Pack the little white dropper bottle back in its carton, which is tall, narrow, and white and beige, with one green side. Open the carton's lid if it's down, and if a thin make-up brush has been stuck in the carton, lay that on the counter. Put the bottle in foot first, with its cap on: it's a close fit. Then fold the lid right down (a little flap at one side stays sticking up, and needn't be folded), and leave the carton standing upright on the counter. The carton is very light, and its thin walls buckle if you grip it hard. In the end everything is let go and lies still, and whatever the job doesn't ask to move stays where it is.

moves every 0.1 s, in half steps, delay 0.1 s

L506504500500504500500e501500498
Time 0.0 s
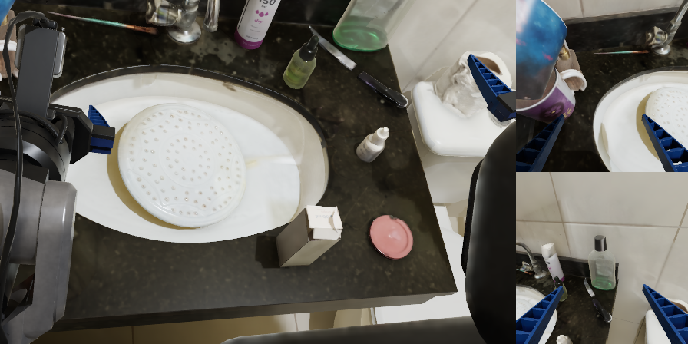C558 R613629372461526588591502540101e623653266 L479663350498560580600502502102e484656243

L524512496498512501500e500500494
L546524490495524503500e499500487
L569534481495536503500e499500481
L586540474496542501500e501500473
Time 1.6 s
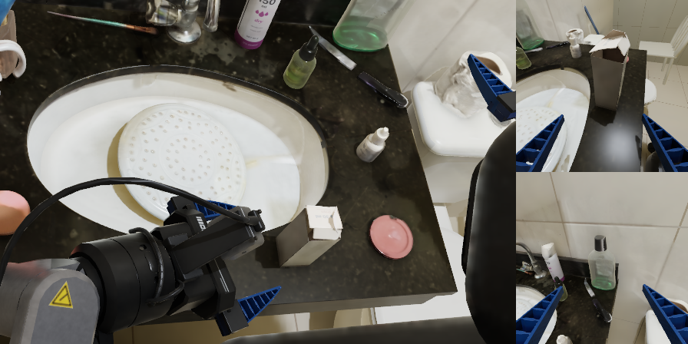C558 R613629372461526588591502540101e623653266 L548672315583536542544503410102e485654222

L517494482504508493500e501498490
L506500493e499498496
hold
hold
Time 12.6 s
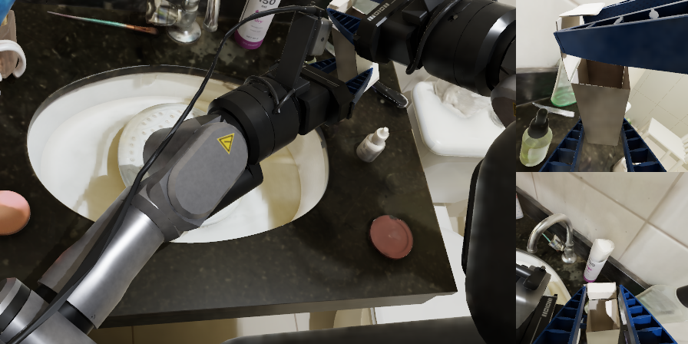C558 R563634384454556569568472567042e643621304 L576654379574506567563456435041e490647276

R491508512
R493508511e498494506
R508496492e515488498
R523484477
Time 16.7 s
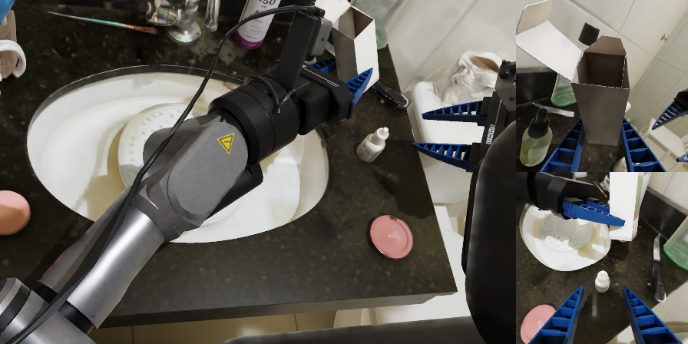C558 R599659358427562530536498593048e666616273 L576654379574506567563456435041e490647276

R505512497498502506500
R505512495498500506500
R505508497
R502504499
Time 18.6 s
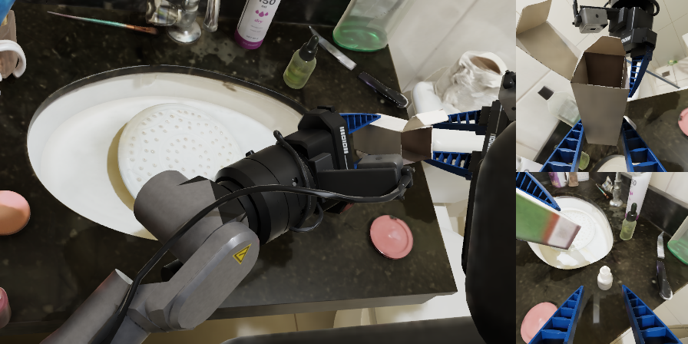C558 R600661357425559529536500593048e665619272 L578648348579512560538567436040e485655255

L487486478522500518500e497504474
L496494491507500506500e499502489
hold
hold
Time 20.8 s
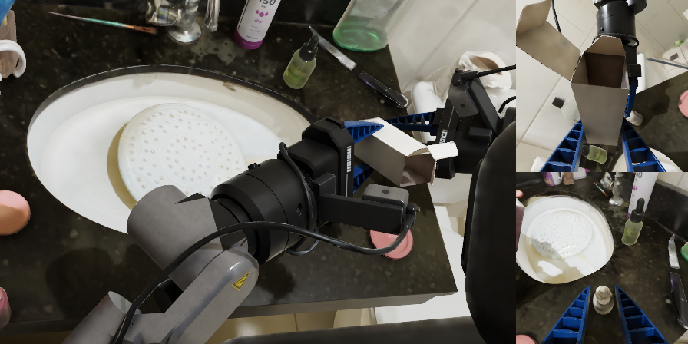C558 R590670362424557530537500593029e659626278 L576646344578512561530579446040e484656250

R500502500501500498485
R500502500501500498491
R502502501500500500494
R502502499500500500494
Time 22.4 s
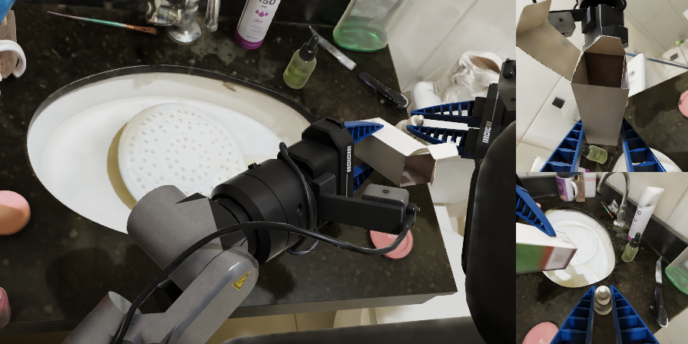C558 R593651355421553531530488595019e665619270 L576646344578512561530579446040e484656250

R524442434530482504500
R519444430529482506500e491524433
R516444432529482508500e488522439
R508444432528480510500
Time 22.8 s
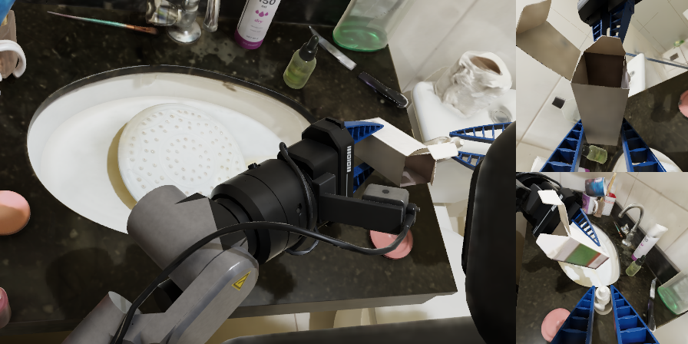C558 R597639341415543530517468593019e665621256 L576646344578512561530579446040e484656250

R504446431528480512500
R497448429527480514500
R492448430525480513500e497492456
R483458441521480514500e505482466
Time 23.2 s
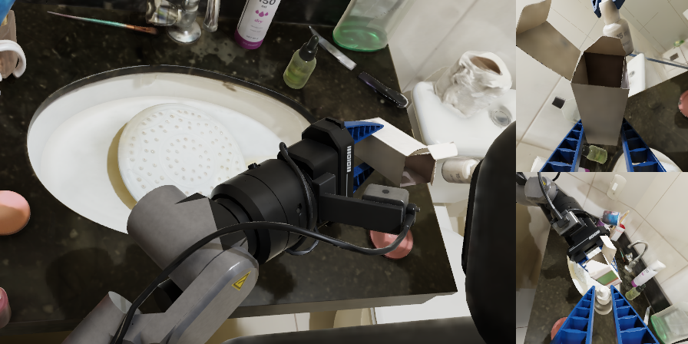C558 R597628326407530523506450587019e662625247 L576646344578512561530579446040e484656250

R483474456512484509500
R483480464510488509500
R485480473510490509500
R492488485505496505500e514470487
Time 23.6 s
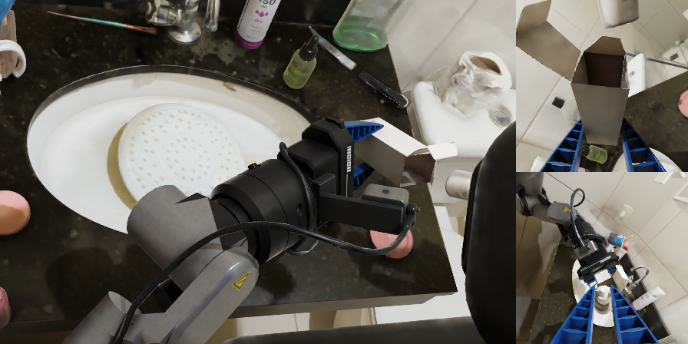C558 R594623317404521516501442582019e663624242 L576646344578512561530579446040e484656250

R486492492503496503500e522462489
R482502489
R482496491501496502500
R485496494503496503500
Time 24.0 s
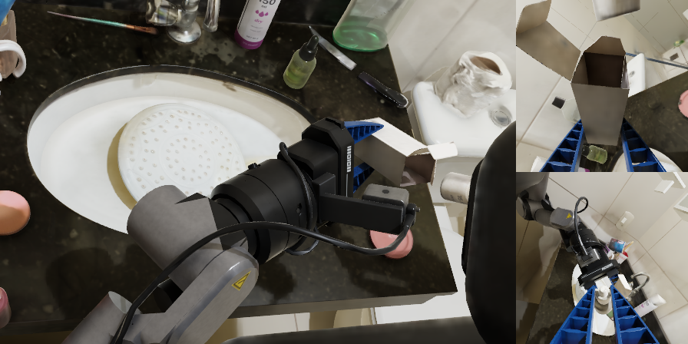C558 R592622315403519514500441580019e664620241 L576646344578512561530579446040e484656250

R485496496503496503500e508484500
R485494496503498503500e513478499
R486498492501496502500
R487498494
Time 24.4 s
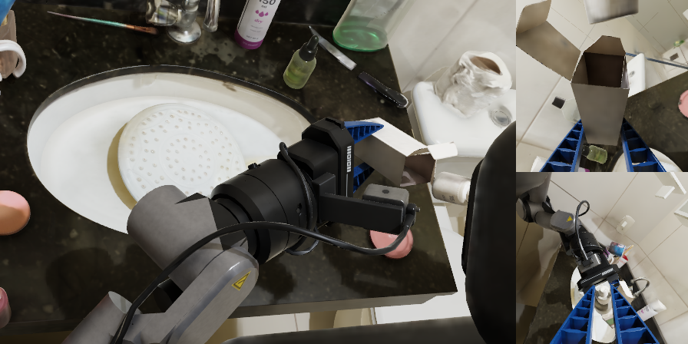C558 R589621315402517513500439579019e665618241 L576646344578512561530579446040e484656250

R492496498
R496496499
R498496499
R498496499
R498496499
R498496499
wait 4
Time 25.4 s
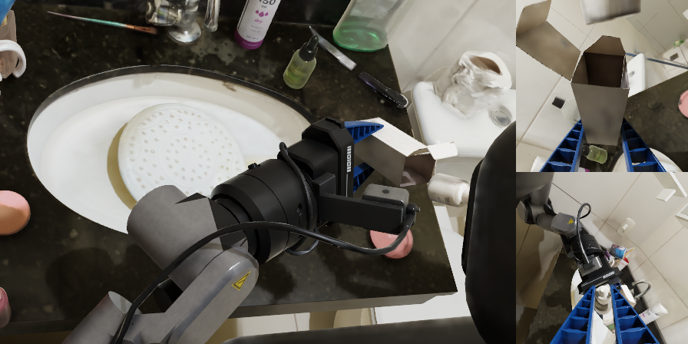C558 R588621314402516511499439579019e665618242 L576646344578512561530579446040e484656250

R496504507499496502500
R494508513497494503500
R494510513495494503500
R495508509497496503500
R495506509e508486515
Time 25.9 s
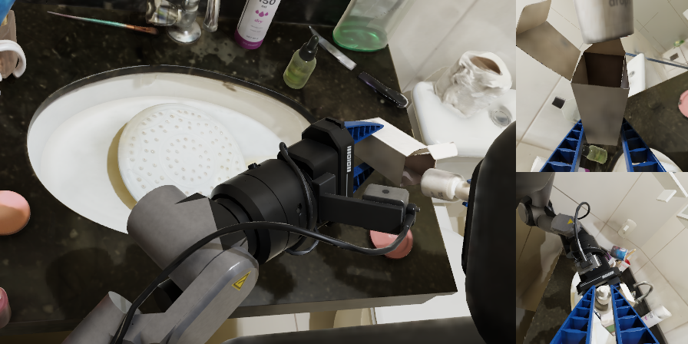C558 R587622316401514508498440580019e666619246 L576646344578512561530579446040e484656250

R495506509e511482511
R497512510
R498510508
R498504506
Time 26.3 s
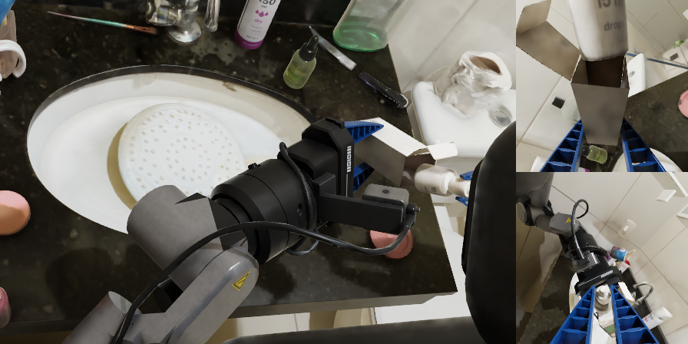C558 R586623318401513507498440580019e667617248 L576646344578512561530579446040e484656250

R499504502
R502504501
R502504501
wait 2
R499506504
R498510508501502496500
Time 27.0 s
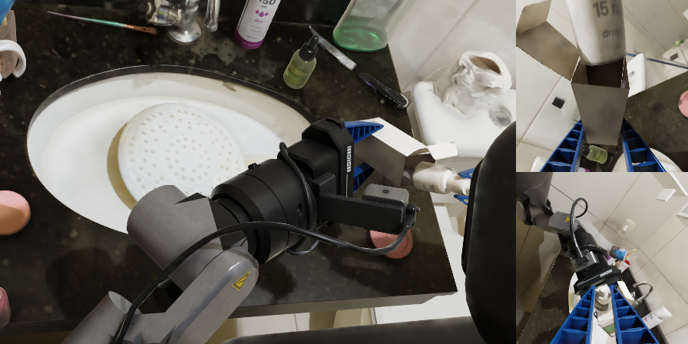C558 R586624319401513507498440580019e667617249 L576646344578512561530579446040e484656250

R496508507
R500502506
R504498509
R506496510e508484510
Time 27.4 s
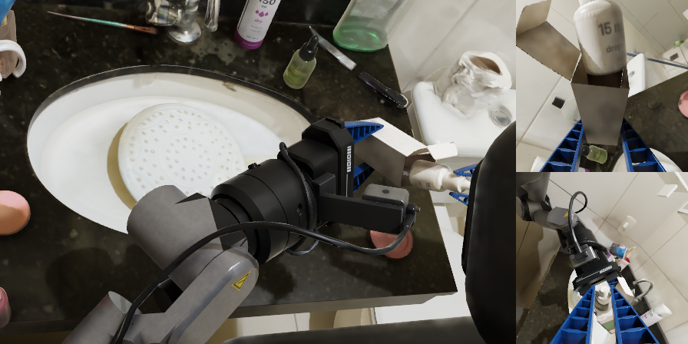C558 R586625321402515509498440580019e667617249 L576646344578512561530579446040e484656250

R500500506502502499500e506488502
R497508505505504497500
R494510500509506498500
R492510500513510497500
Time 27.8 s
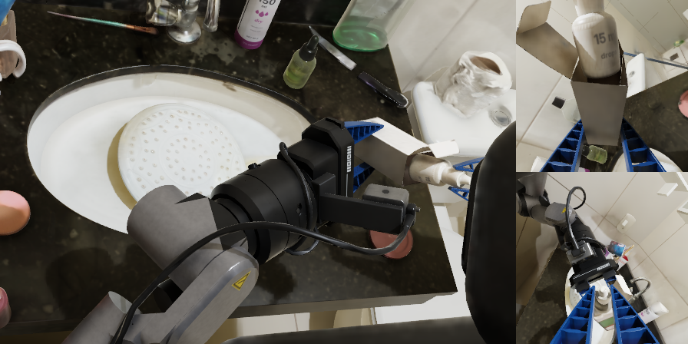C558 R585625322402516511498437578019e668616249 L576646344578512561530579446040e484656250

R492508498513510497500
R495506497513508499500
R494508498513508497500
R494510500511510497500
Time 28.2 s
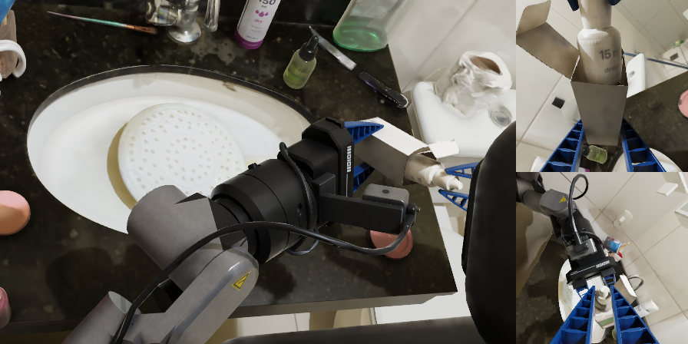C558 R584627322403516518501430571019e666618244 L576646344578512561530579446040e484656250

R494510500511510499500
R494510500513508499500
R494506498509506498500
R495506503
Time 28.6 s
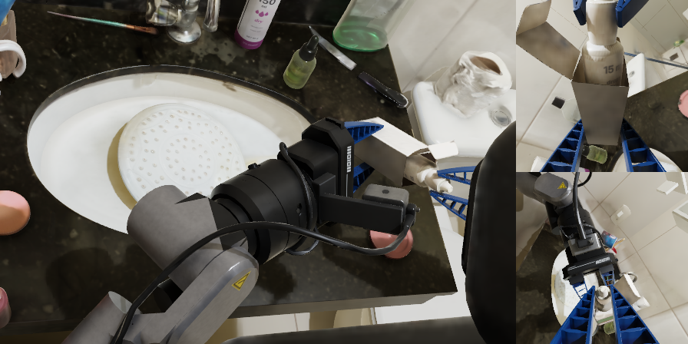C558 R583629322405516526504424564019e663621239 L576646344578512561530579446040e484656250

R496506507
R498506508
R497506510
R497508510
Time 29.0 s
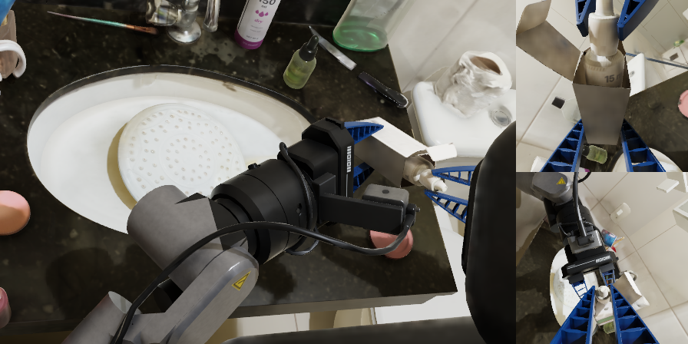C558 R582630323405516526505423564019e663622239 L576646344578512561530579446040e484656250

R495506509
R495506509
R495508509
R497506510
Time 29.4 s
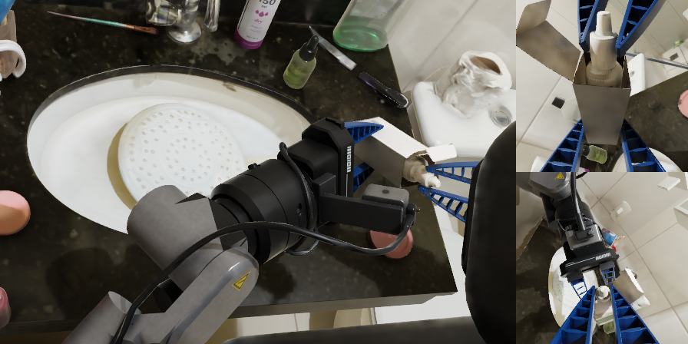C558 R581632325405516526505423564019e663622241 L576646344578512561530579446040e484656250

R498504506
hold
hold
hold
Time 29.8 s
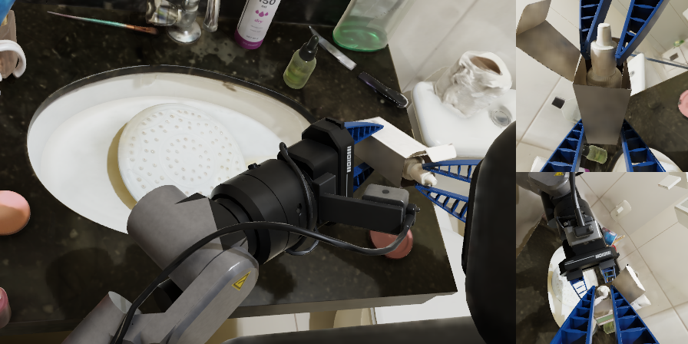C558 R581633326405516526505423564019e663623242 L576646344578512561530579446040e484656250

R500500500500500500514
R500500500500500500512
R500500500500500500507
hold
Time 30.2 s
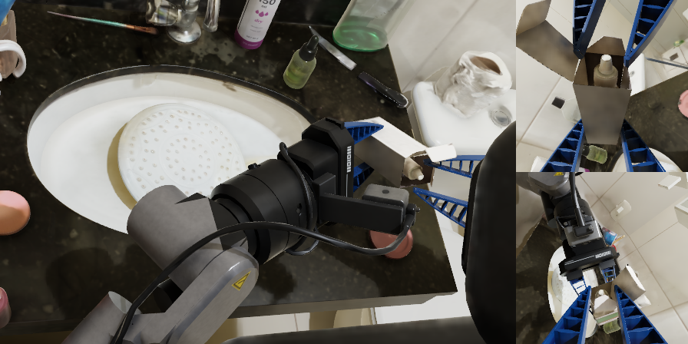C558 R581633326405516526505423564029e663623242 L576646344578512561530579446040e484656250

hold
hold
R516490488
R532482475
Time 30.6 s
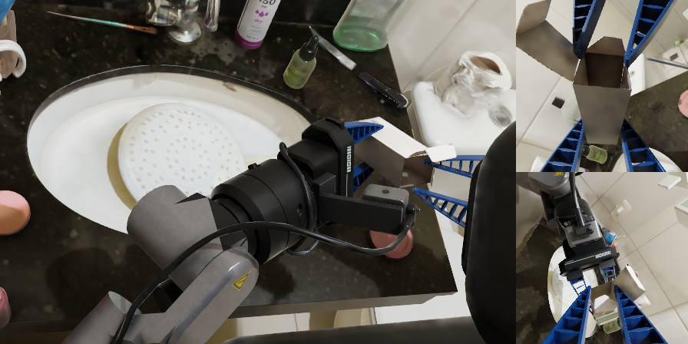C558 R581632325405516526504423564029e663623241 L576646344578512561530579446040e484656250

R539478469
R541478470
R531494494486502507500
R520510518472504513500
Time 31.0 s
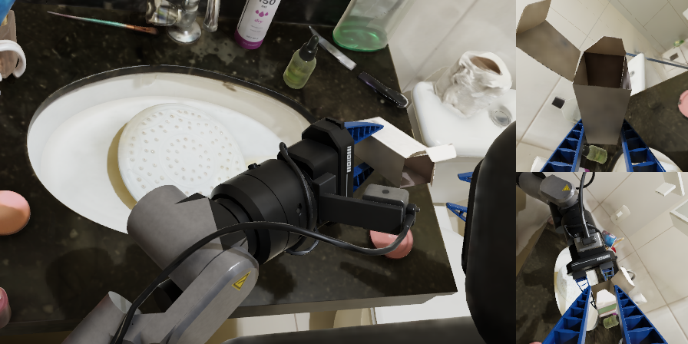C558 R589629320405516526505425565029e663619237 L576646344578512561530579446040e484656250

R514518526467502508491
R513520528466502501491
R511518528467502493485e521476543
R510518523466500489490e523470546
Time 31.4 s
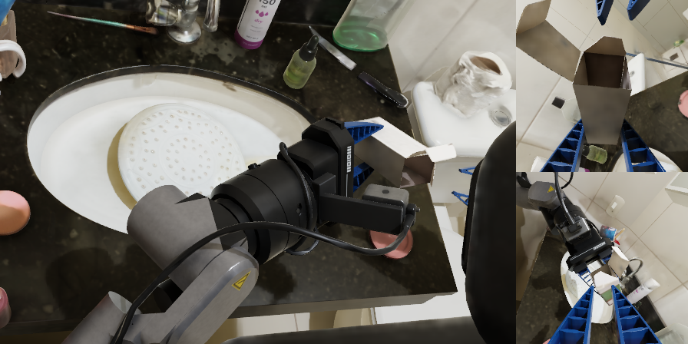C558 R592632326405519524510443582019e667616243 L576646344578512561530579446040e484656250

R509516521471498486490
R507518519469496483494
R504518516470496480492
R501516513476496481500
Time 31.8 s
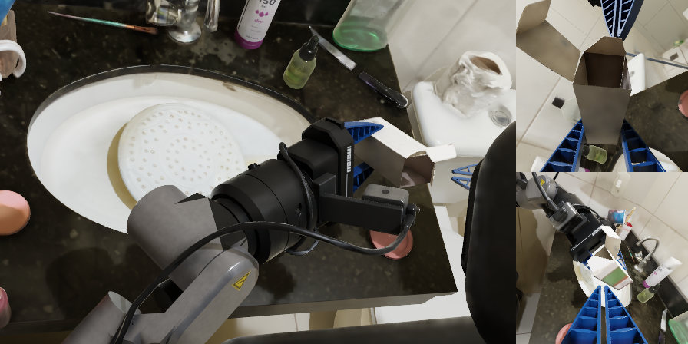C558 R594636330408534517504464593002e671608252 L576646344578512561530579446040e484656250

R500510508485498488500
R497508505489500493500
R493508502491498494500
R493510502493498494500
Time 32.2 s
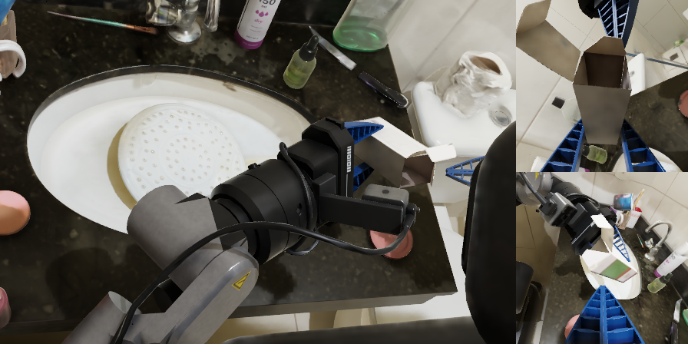C558 R593639331411543512500474597000e673600260 L576646344578512561530579446040e484656250

R493508504493498494500
R493510504491498494500
R495504503
hold
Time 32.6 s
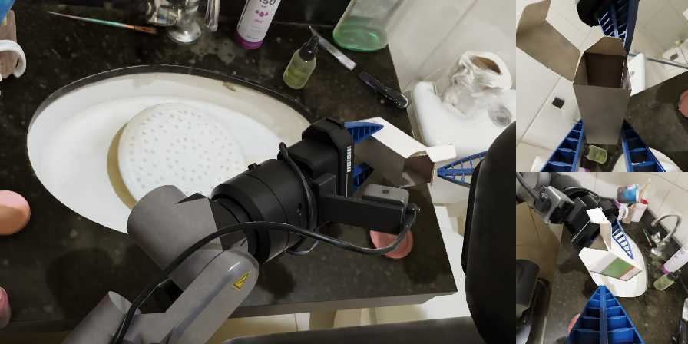C558 R592640332413548508498479598000e674598264 L576646344578512561530579446040e484656250

hold
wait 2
L501512496494500500500e501500496
L501540490478504496500e499500496
L502574478458508493500e497500497
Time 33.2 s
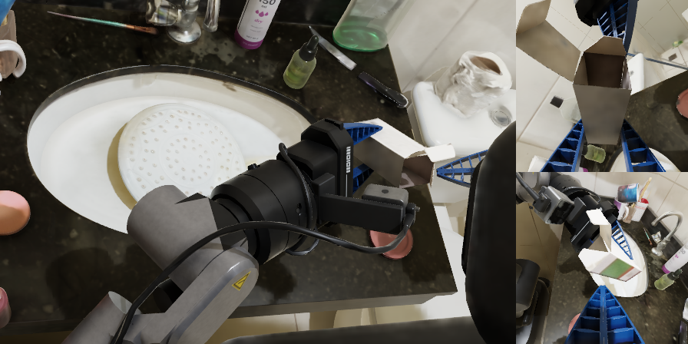C558 R592641332413548508498480598000e674597264 L577647343579514560530576443040e484656250

L499596465442510491500e497500497
L500600448433512488500e495500497
L498592437429514487500e494498498
L495574434431514486500e494498498
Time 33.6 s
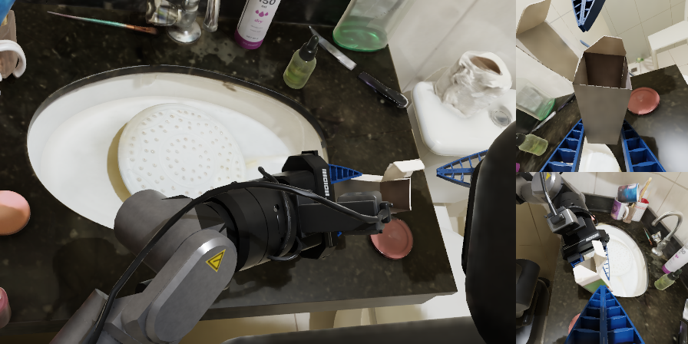C558 R592641332413548508498480598000e674597264 L578665334585529543529542414040e483655250

L494552438440512486500e494498498
L495532451454508487500e495500497
L494518469473504493500e497500497
L495510486490502497500e497500497
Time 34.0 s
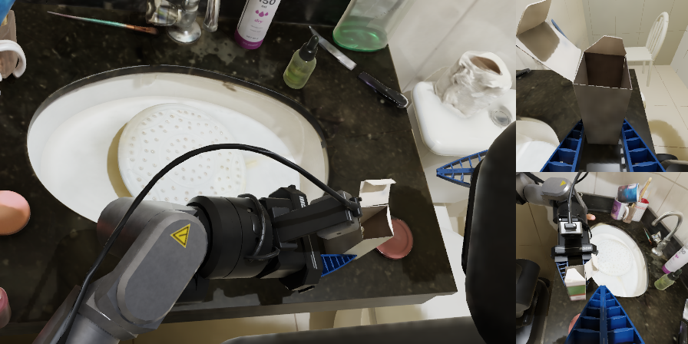C558 R592641332413548508498480598000e674597264 L577674323591533524524504403040e482655250

L497506495
L499504498
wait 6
R477516510
R453532520
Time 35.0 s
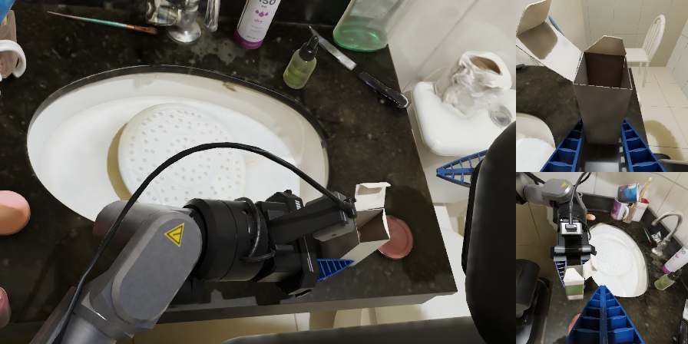C558 R591641333413548508498480598000e673597265 L577675322592533522523501403040e482655249

R462526510
R460524512
R449534519498498499500
R462522510
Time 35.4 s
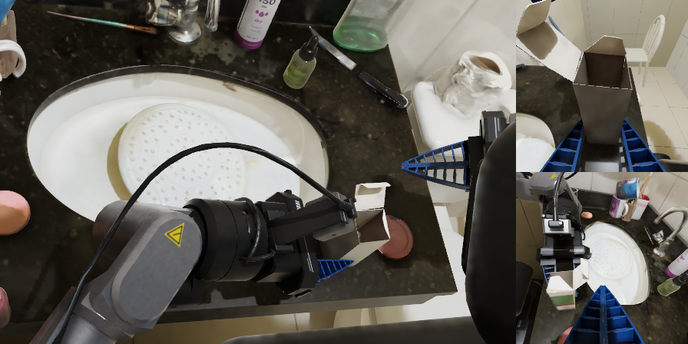C558 R583647336413548508498480598000e672600271 L577675322592533522523501403040e482655249

R469514508
R466520510e488534515
R462522504e486536515
R462518502
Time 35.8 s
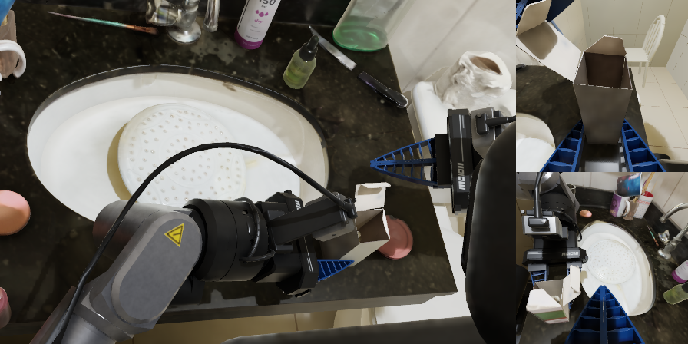C558 R576651338413549507497481598000e669605276 L577675322592533522523501403040e482655249

R478502490
R493484479
R504482476
R507486473
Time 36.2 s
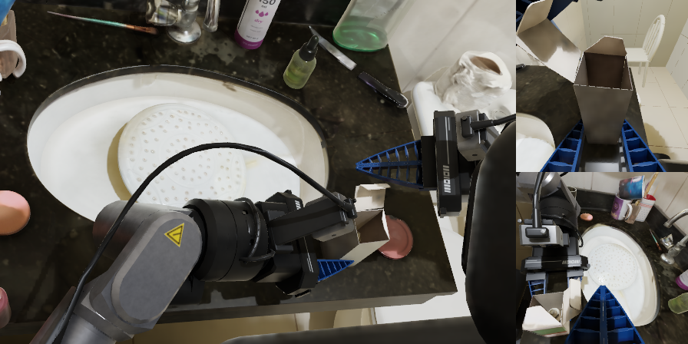C558 R572650336413548507497480598000e669606276 L577675322592533522523501403040e482655249

R506492469
R506496469
R507504465
R508512463
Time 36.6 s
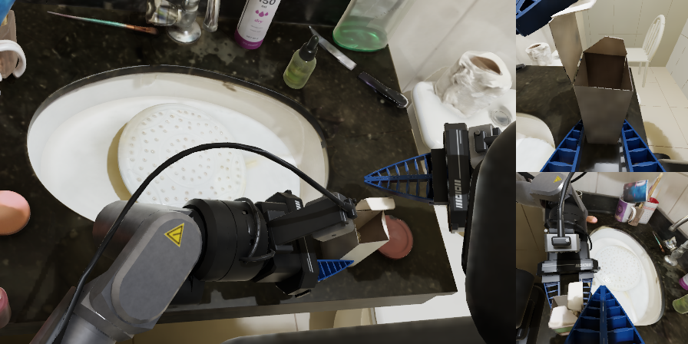C558 R573648330413548507497480598000e671602272 L577675321592533522523501403039e482655249

R506510469
R506504477
R505504481e502504478
R505506481e502508478
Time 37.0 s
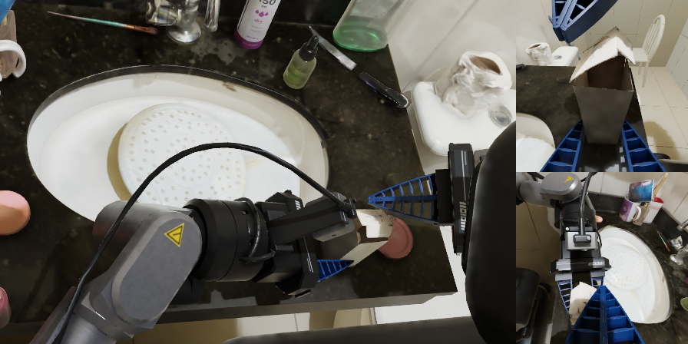C558 R574649324413548507497480598000e673601267 L577675321592533522523501403039e482655249

R503510480
R503512482
R502516484
R504518486
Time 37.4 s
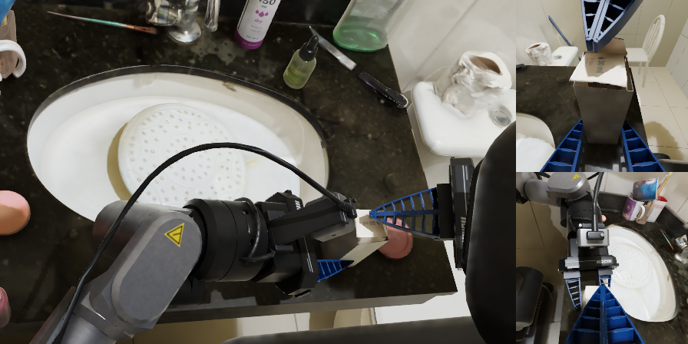C558 R575651321413548507497481598000e673602263 L577675321592533522523501403039e482655249

R503522488
R501526490
R502518494
R502510499
